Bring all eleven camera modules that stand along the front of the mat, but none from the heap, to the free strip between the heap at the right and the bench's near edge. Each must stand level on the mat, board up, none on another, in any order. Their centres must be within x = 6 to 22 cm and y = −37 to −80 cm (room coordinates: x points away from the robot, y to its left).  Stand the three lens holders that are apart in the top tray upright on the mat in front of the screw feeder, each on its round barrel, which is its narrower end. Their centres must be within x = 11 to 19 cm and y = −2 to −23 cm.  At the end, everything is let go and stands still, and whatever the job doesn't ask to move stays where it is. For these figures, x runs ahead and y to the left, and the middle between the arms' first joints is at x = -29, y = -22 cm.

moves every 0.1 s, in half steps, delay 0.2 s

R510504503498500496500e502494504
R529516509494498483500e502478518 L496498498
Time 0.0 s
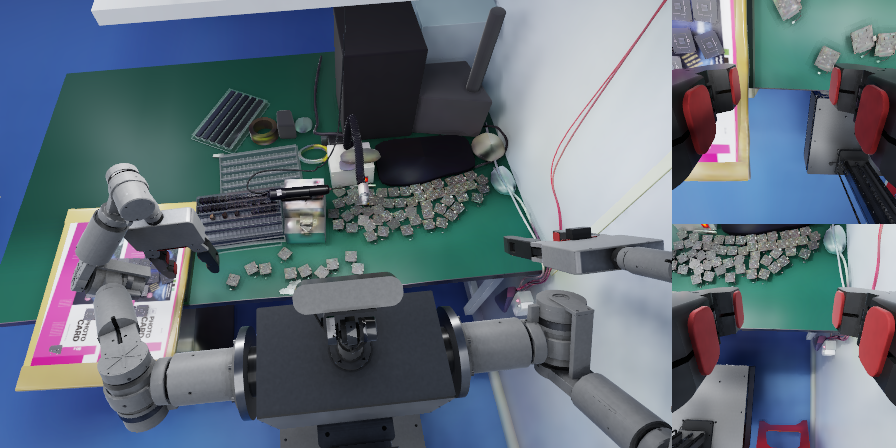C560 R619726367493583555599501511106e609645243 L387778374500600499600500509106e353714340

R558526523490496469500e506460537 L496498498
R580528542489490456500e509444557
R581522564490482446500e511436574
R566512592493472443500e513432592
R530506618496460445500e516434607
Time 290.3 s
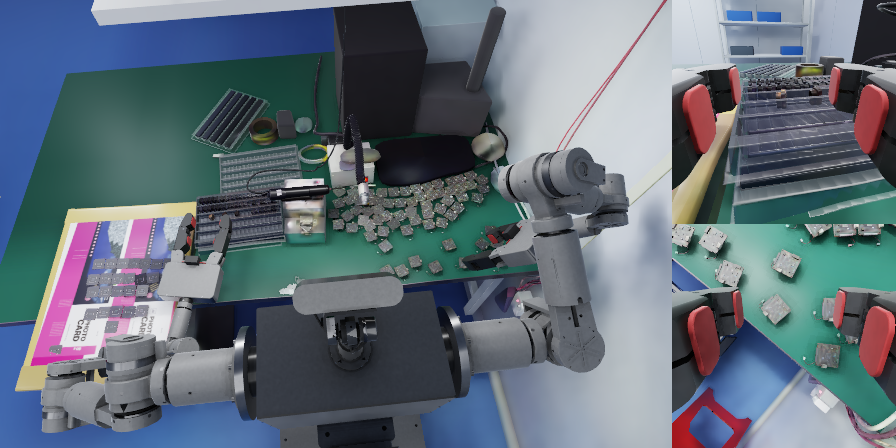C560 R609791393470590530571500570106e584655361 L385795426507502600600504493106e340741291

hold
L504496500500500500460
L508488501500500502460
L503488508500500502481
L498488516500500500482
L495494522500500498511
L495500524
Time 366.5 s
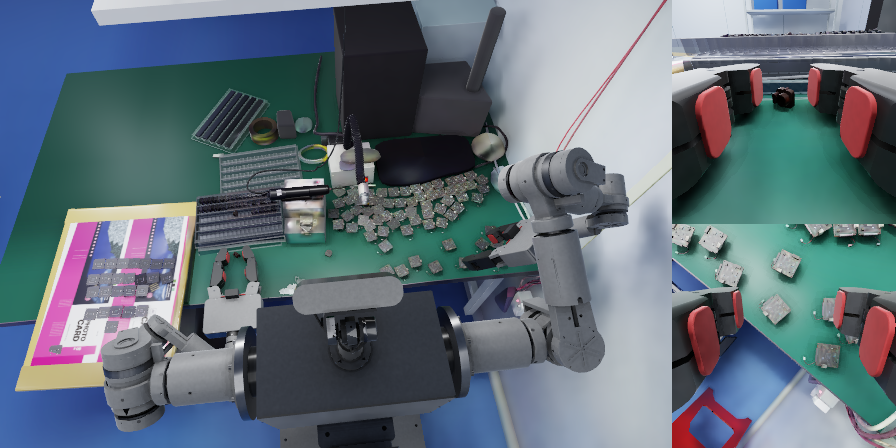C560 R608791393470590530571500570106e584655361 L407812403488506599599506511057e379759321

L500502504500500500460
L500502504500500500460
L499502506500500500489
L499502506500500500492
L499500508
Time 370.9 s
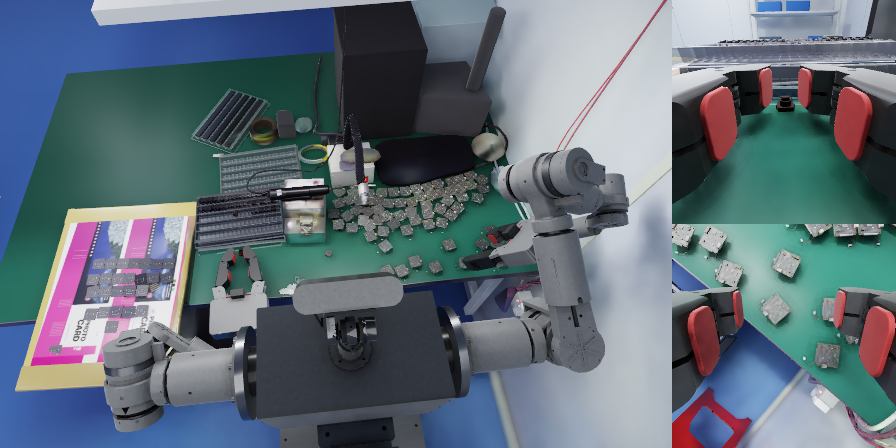C560 R608791393470590530571500570106e584655361 L411810403486506599599506514051e380761317

L499512506
L499504506
L499502506500500500509
L499502506
L499500508500500500460
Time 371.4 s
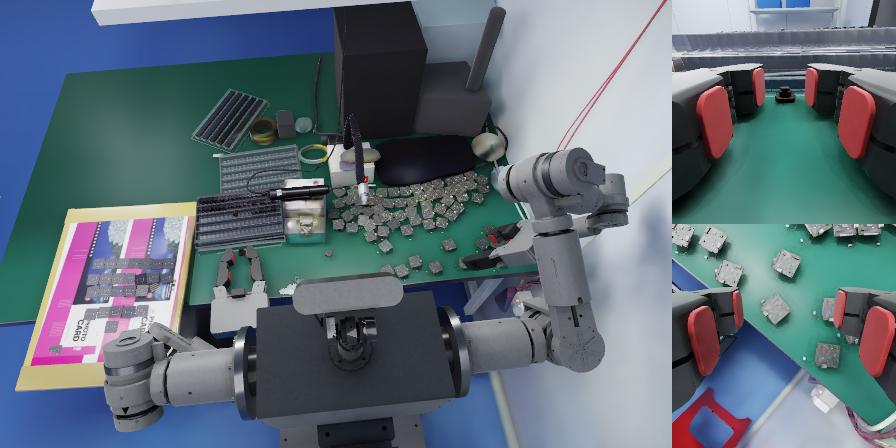C560 R608791393470590530571500570106e584655361 L411813404486507599599506513054e380762317

L499500508500500500460
L499502506500500500494
L499502506
L500500504
L500500502
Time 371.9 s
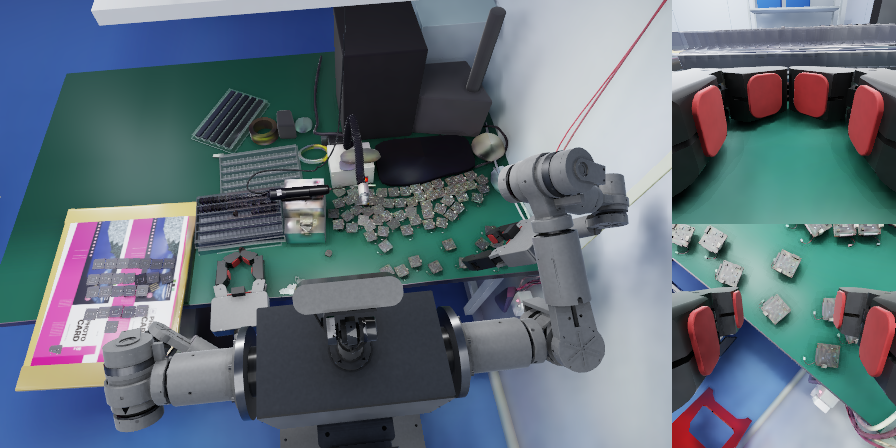C560 R608791393470590530571500570106e584655361 L410813405486507599599506513001e380761317

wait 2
L500500498
L501500494
L501488488
L502480482
L503470472
L504462464
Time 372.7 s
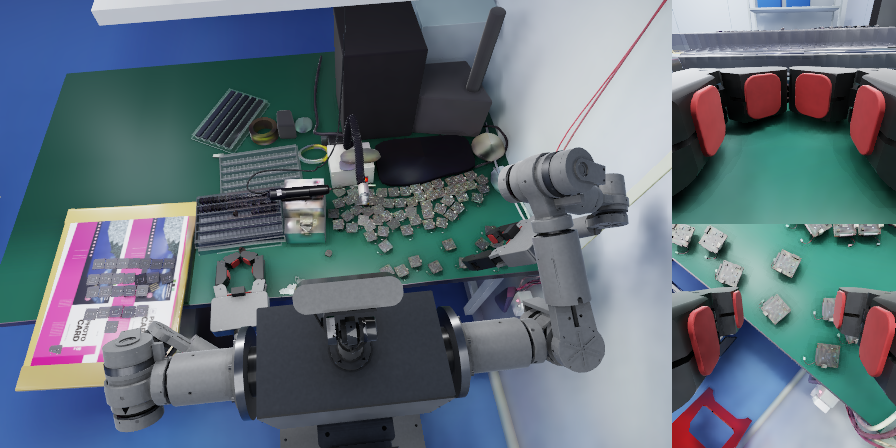C560 R608791393470590530571500570106e584655361 L411812404486508599599506513001e380761317

L502478480
L498494496
hold
hold
hold
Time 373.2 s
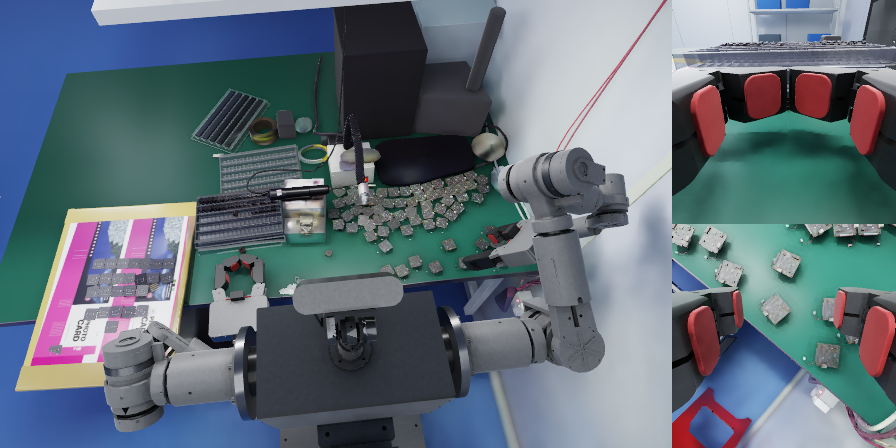C560 R608791393470590530571500570106e584655361 L412807399486507599599506513001e379761317

hold
L500500500500500500540
L500500500500500500540
L500498500500500500540
L500498500500500500540
L500498500502500500540
L500498500500500500532e493504489
L500498500500500500534e491502489
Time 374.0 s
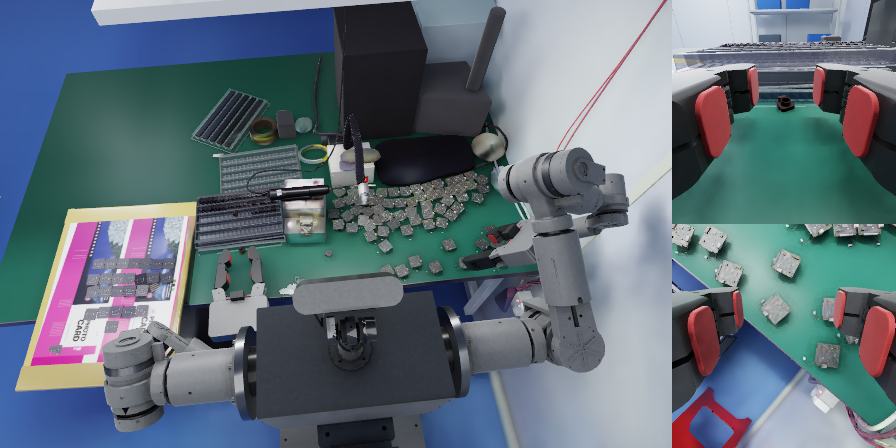C560 R608791393470590530571500570106e584655361 L412807399486507599599506513081e379761317

L500498500500500500508
hold
hold
hold
hold
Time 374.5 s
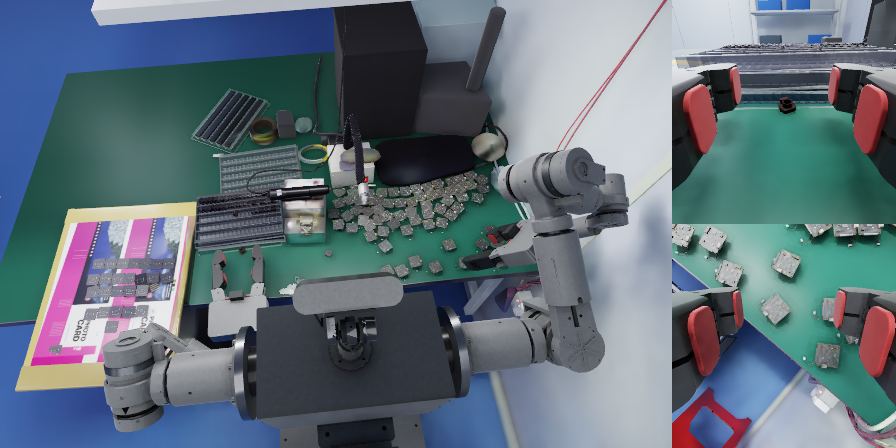C560 R608791393470590530571500570106e584655361 L411806399486507599599506514106e378761316

hold
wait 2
L498502504500500500460
L495502507500500500460
L495500509500500500460
L495500509500500500460
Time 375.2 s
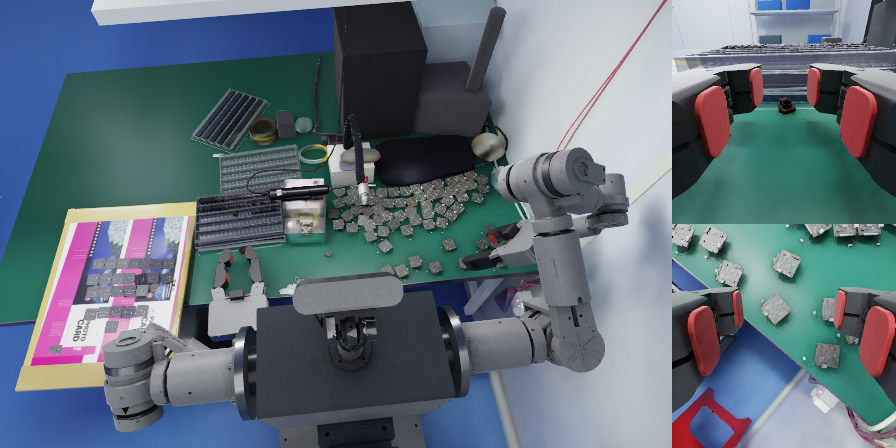C560 R608791393470590530571500570106e584655361 L411806400486507599599506513065e377761317

L493502511500500500477
L493504511500500500477
L495502507
L497502508
L495502509
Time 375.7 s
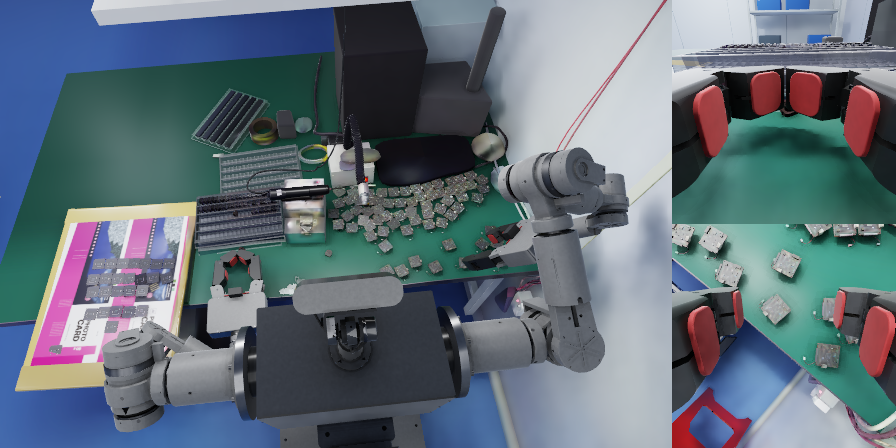C560 R608791393470590530571500570106e584655361 L410807402486507599599506513001e376760317

L495502507
L497502508
L497502510
L497502510
L497502506
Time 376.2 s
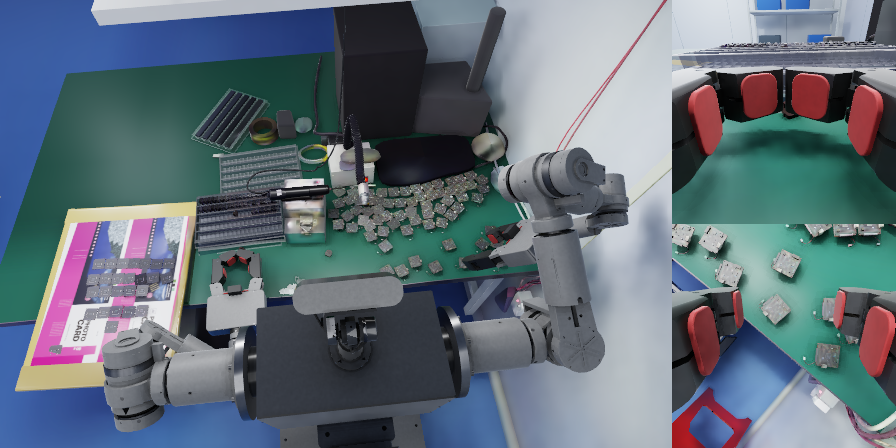C560 R608791393470590530571500570106e584655361 L409807405487507599599506513001e375759318

L497502506
L497502506
L497502506
L497502506
L497502506
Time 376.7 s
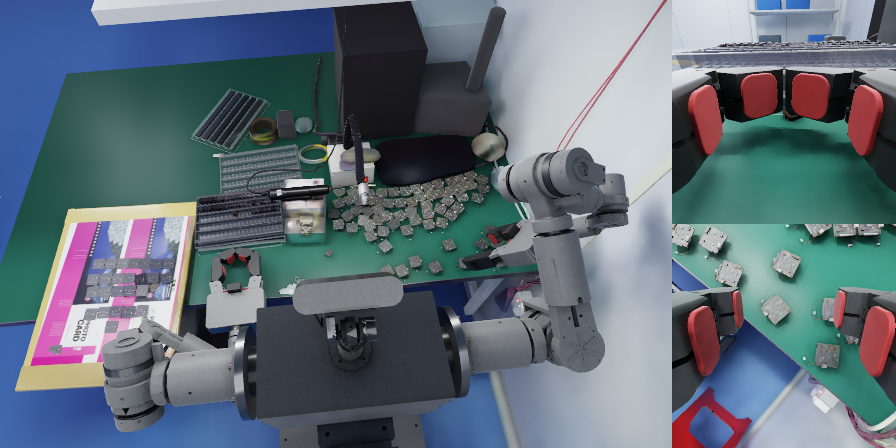C560 R608791393470590530571500570106e584655361 L409808406487507599599506513001e375759318

L500500504
L500500502
L500502504
L500502504
L500502504
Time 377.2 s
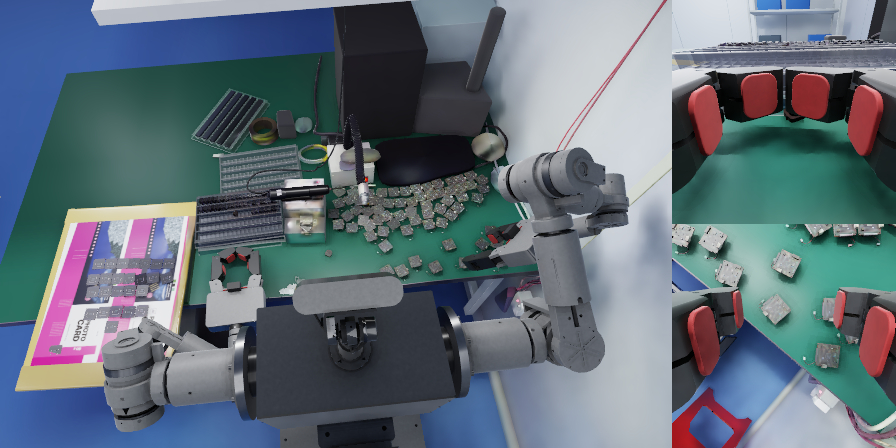C560 R608791393470590530571500570106e584655361 L408808407486507599599506513001e375759319

L500502504
L500502504
L500504504
L500504504
L500502504
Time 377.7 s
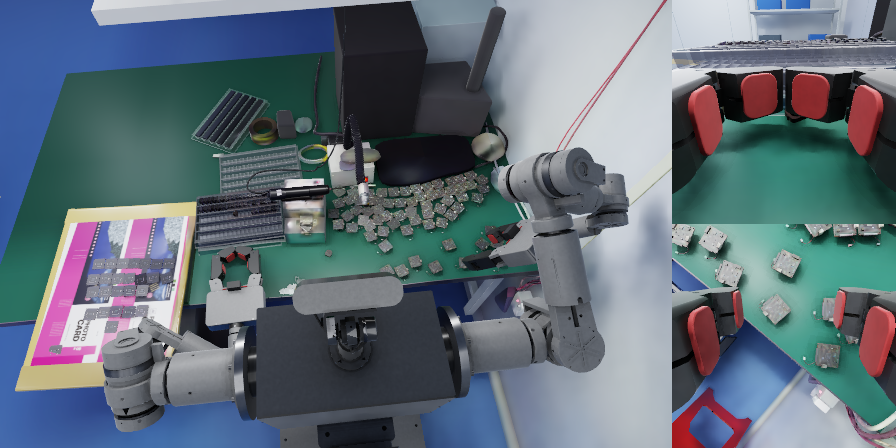C560 R608791393470590530571500570106e584655361 L408809408486507599599506513001e375758319

hold
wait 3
L500500502
L502500504
L502500504
L500502504
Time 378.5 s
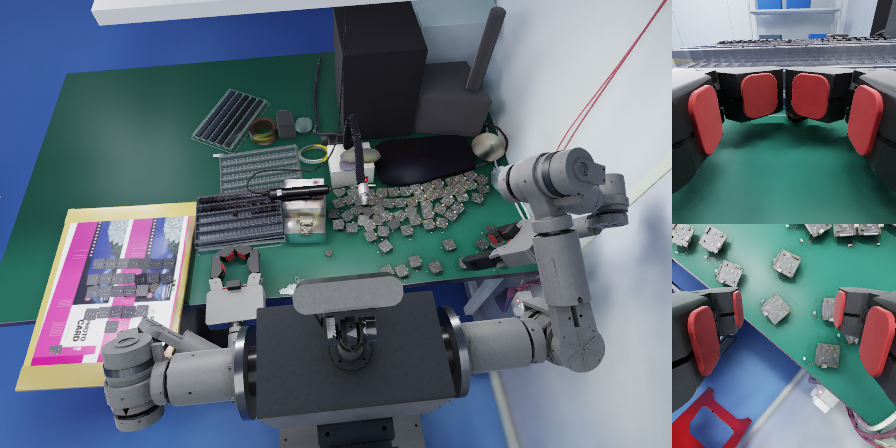C560 R608791393470590530571500570106e584655361 L407809409486507599599506513001e375758319

L500502504
L502500504
L502500504
L499500506
L501500506
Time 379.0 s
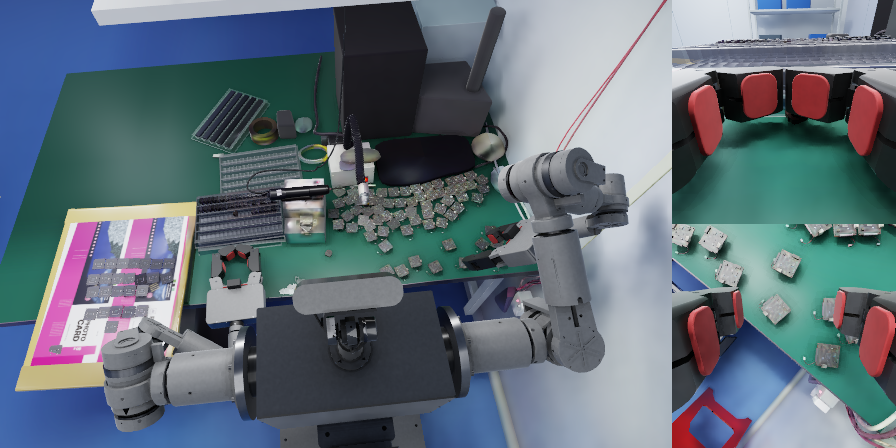C560 R608791393470590530571500570106e584655361 L407809410486507599599506513001e375758319

L502500504
L500502502
hold
L500502500
L500502500
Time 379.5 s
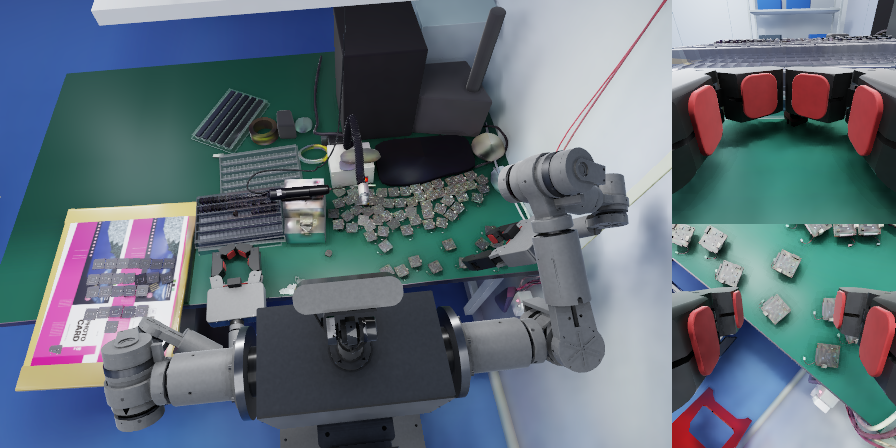C560 R608791393470590530571500570106e584655361 L407809411486507599599506513001e375758320

L502504500
L500504500
L500502502
L500504500
hold
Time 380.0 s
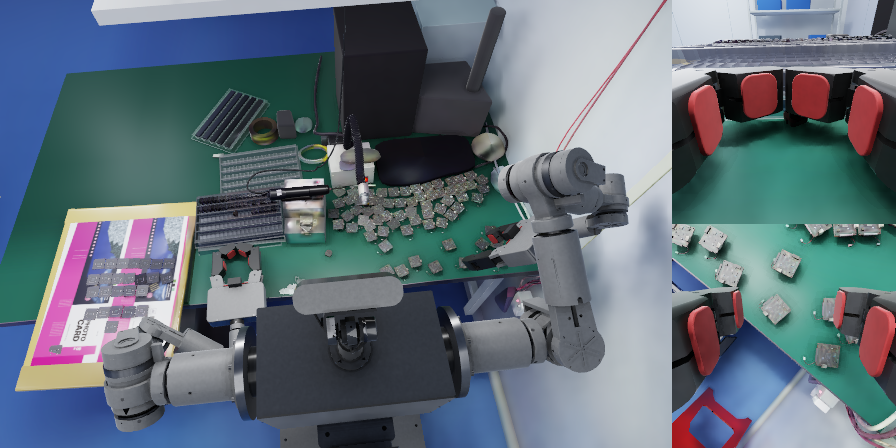C560 R608791393470590530571500570106e584655361 L408810412486506599599506513001e375758320

L500504500
hold
L500502500
L500504500
L500504500
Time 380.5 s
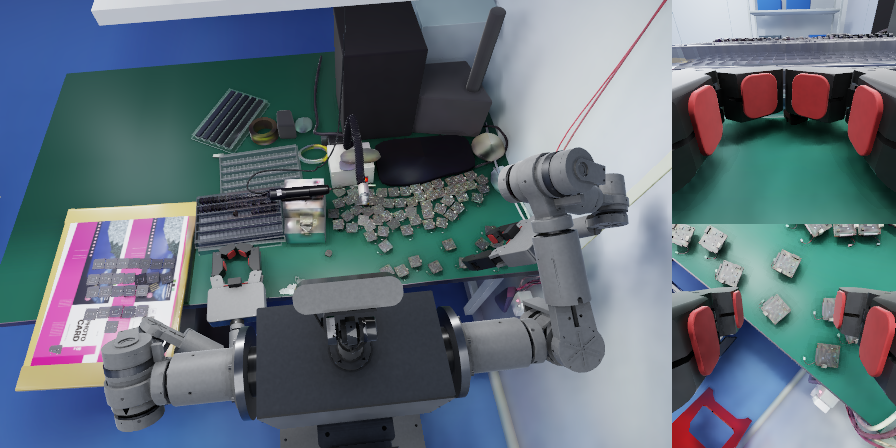C560 R608791393470590530571500570106e584655361 L407810412486506599599506513001e376758319

L500500500
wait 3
L500502496
L501500492
L502500486
L502500482
L502500480
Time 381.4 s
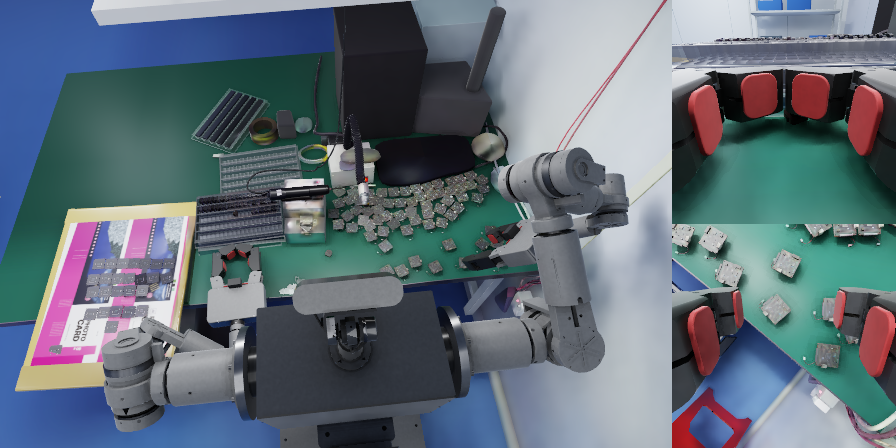C560 R608791393470590530571500570106e584655361 L407810410486506599599506514001e376759319

L502500480
L502500480
L502498482
L502498482
L502500480
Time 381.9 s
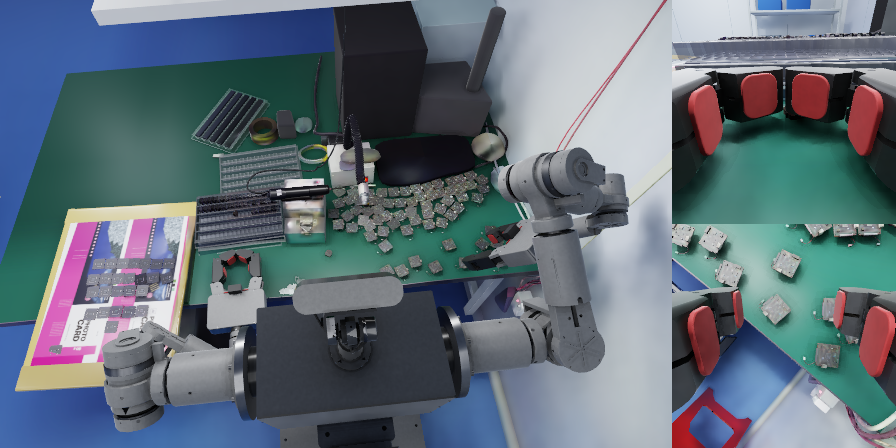C560 R608791393470590530571500570106e584655361 L408811405486506599599506513001e377760317

L502500480
L502498480
L502498480
L504500480
L502500482
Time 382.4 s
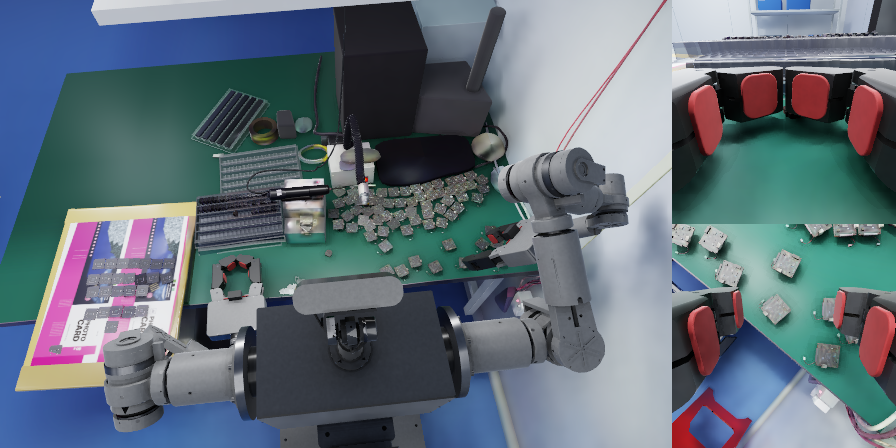C560 R608791393470590530571500570106e584655361 L409811400486506599599506513001e377762315

L502500482
L501496488
L500494496
L500492500
L500492498
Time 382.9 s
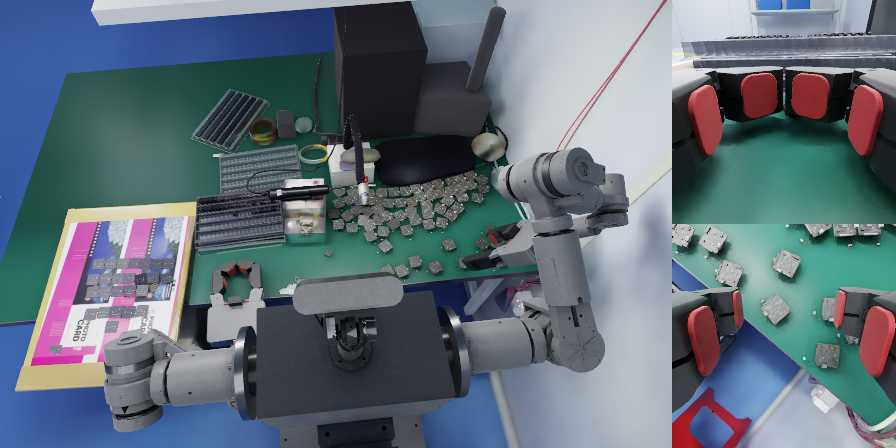C560 R608791393470590530571500570106e584655361 L410811396486507599599506513001e378763313

L503482488
L507472479
L506480483502498498540e494506483
L503492490502498498540e492506479
L501496490500500500540
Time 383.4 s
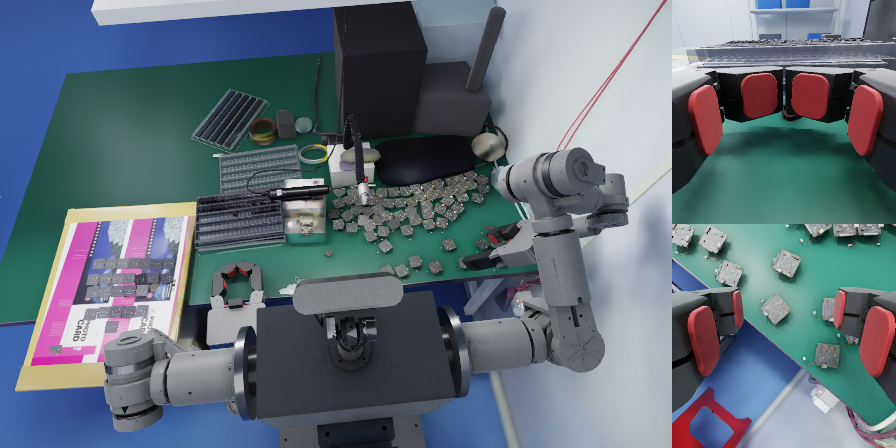C560 R608791393470590530571500570106e584655361 L411806393486506599599505514003e378763313

L503496492500500500540
L503496494500500500540
L501496494500500500532
L501496494500500500534e490504483
L500498496500500500508e488504480
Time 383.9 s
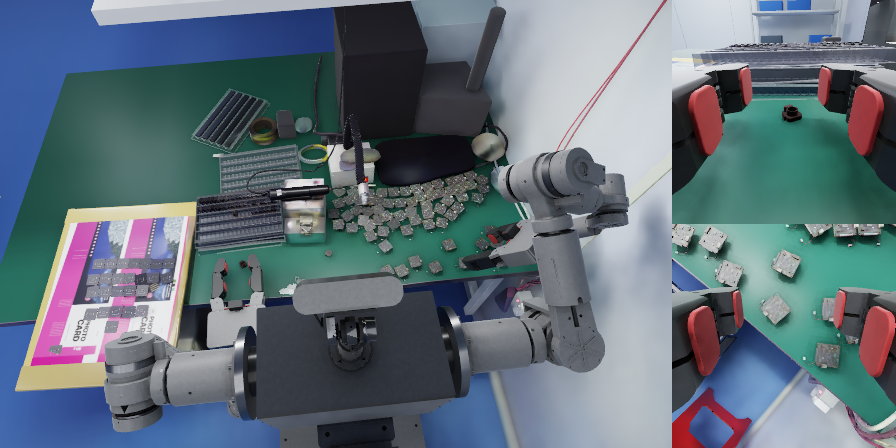C560 R608791393470590530571500570106e584655361 L412806391486507599599506514100e377764310

L500498496
L502498496
L502498496
L500498496
L500496496e492502483
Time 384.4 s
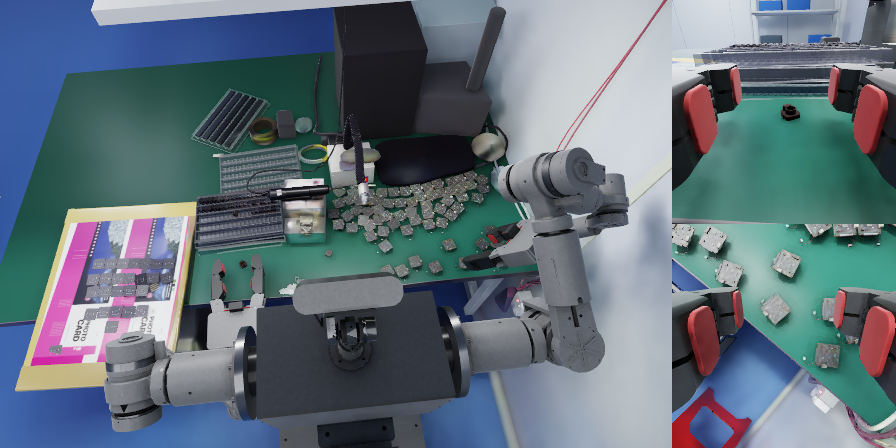C560 R608791393470590530571500570106e584655361 L412806390486507599599506514106e376765307

L500496496e490504481
L502498496
L500498496
L500498496
L500496496
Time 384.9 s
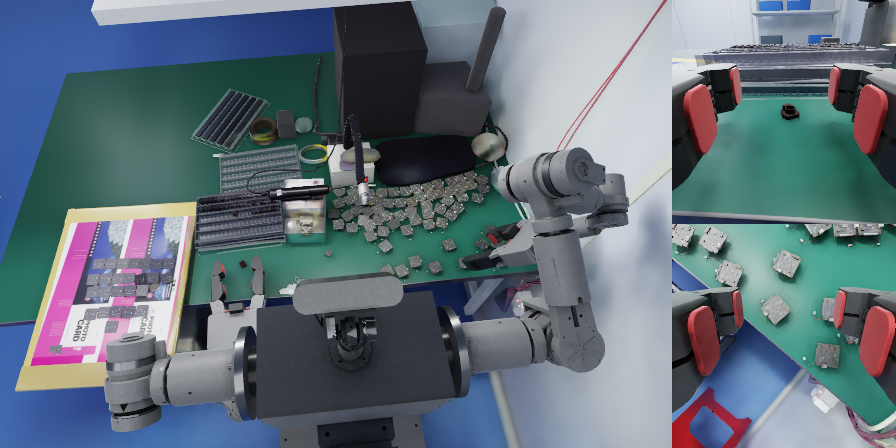C560 R608791393470590530571500570106e584655361 L412806389486507599599506514106e375765305

L502498496
L500498498e495502487
Le493502489
hold
hold
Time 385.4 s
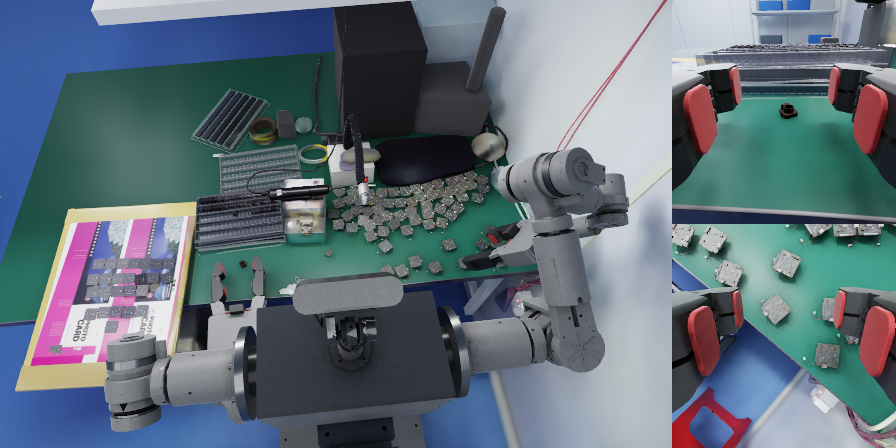C560 R608791393470590530571500570106e584655361 L413805388486507599599506514106e376766304

hold
L503496506502498500500e510504501
L510490521506490501500e538512504
L512486534508480501500e572520508
L516486534506472499500e600520510
L507492525500464496500e612516507
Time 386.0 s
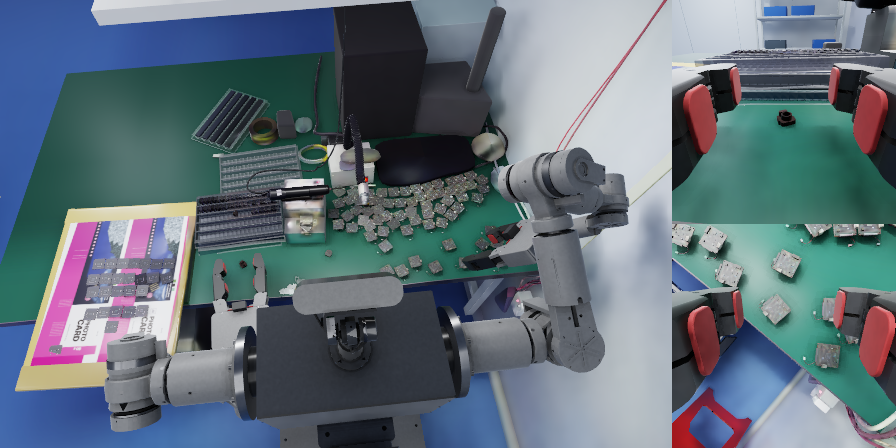C560 R608791393470590530571500570106e584655361 L414803392479503598598506521106e384768304

L503502510495460495500e619510502
L499512492491460495500e611502497
L498516482488468497500e591496495
L500516482490482497500e553496496
L503508490496494498500e520498498
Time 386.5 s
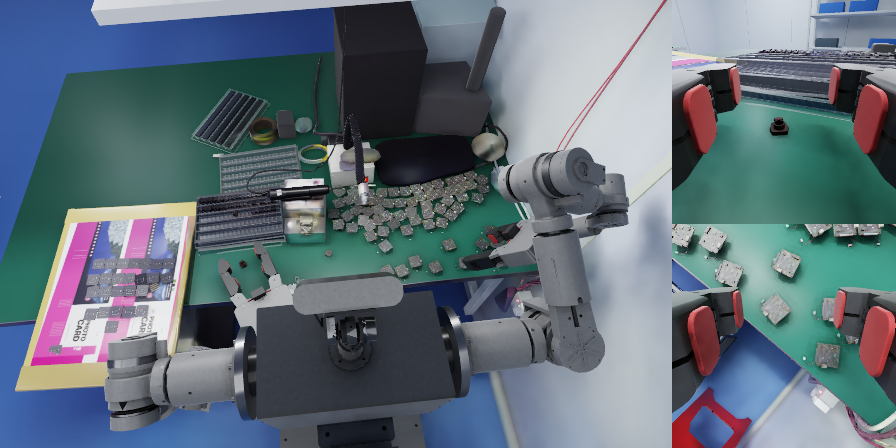C560 R608791393470590530571500570106e584655361 L415804394448508585585505552106e408770305

hold
hold
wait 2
L494508503500500500460
L487518509500500500460
L489518509500500500488
